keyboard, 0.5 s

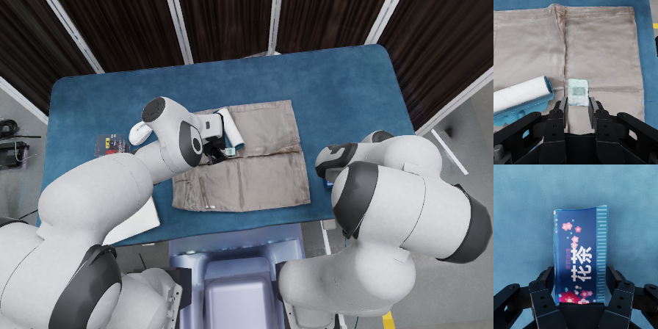R 359 1083 321, 0 100 1, 8 1 -100, 61. L -70 948 366, 42 90 4, 10 0 -100, 25. Camera 1116, 1 95 32, 100 -1 0

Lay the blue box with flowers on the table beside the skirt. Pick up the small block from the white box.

R> a4 r57 z11 L> a1 r1 s2 x24
